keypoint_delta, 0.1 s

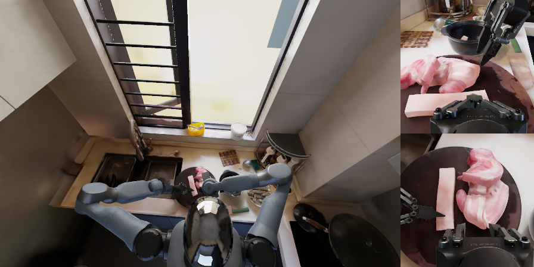R 50 1112 422, -8 94 32, 96 -2 28, 43. L -28 1152 425, 80 57 15, 19 0 -98, 0. Camera 1433, 1 76 64, 100 -2 0

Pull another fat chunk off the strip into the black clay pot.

R471501489491498495497499504 L500500500500500500500500500
